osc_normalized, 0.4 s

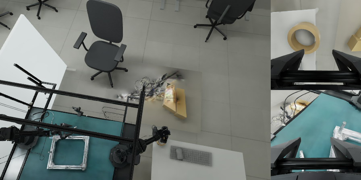R -155 -39 122, -37 87 -34, 89 43 14, 65. L -249 851 91, 8 0 -100, -100 0 -8, 64. Camera -107 601 1652, -34 -6 -94, -17 99 0

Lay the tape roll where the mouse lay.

done
